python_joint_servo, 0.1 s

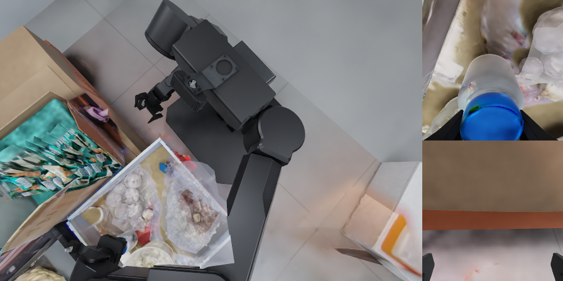R joints 34 8 -3 -110 0 -3 21, 360 -268 -191, 83 -9 -56, -1 -99 16, 99. L joints 106 -26 -118 70 104 -20 -75, 658 161 114, 2 3 -100, -86 -51 -3, 46. Torso joints 200. Base. Camera 288 168 801, -10 -11 -99, -76 65 0
right.servo_j([0.595, 0.142, -0.046, -1.923, 0.001, -0.051, 0.363])
right.gripper.move(0.099)
left.servo_j([1.843, -0.451, -2.061, 1.218, 1.809, -0.350, -1.308])
left.gripper.move(0.046)
torso.move(0.200)
base.move(0.000, 0.000, 0.000)

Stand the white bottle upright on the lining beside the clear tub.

left.servo_j([1.835, -0.451, -2.069, 1.233, 1.798, -0.326, -1.294])
left.gripper.move(0.035)
